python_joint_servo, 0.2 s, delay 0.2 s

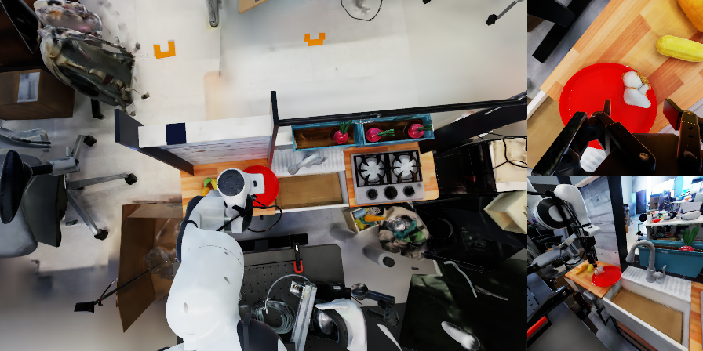R joints 17 49 -9 -113 19 161 37, 570 69 197, 1 0 -100, 69 72 1, 70. Camera 527 -12 1143, 9 -1 -100, -7 -100 0
arm.servo_j([0.298, 0.853, -0.151, -1.969, 0.335, 2.815, 0.638])
arm.gripper.move(0.070)

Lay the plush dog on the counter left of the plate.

arm.servo_j([0.304, 0.877, -0.158, -1.928, 0.339, 2.785, 0.665])
